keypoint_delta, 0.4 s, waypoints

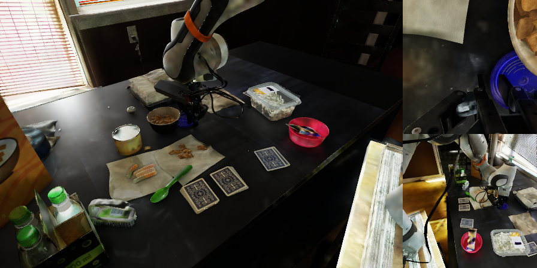R -48 471 695, 0 100 0, -76 0 65, 23. Camera 486, -2 60 80, 100 3 0

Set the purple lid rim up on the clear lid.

R500502500482499514516499485
